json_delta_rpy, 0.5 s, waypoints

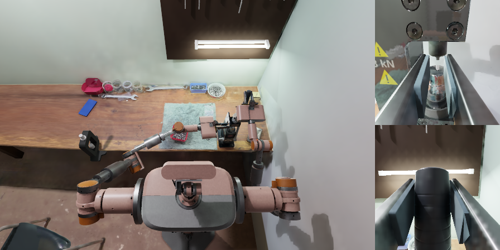R 562 -337 428, 97 1 22, 2 -100 -2, 27. L 466 -237 242, 9 -100 0, -100 -9 -1, 13. Camera -121 3 1301, 49 0 -87, -1 -100 0

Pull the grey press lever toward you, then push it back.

{"right": {"position": {"x": -200.9, "y": -2.2, "z": -7.1}, "rotation": {"roll": 0.2, "pitch": -27.8, "yaw": -0.1}, "grip": 0.28}, "left": {"position": {"x": 0.1, "y": 0.1, "z": -0.2}, "rotation": {"roll": 0.0, "pitch": 0.1, "yaw": 0.0}}}
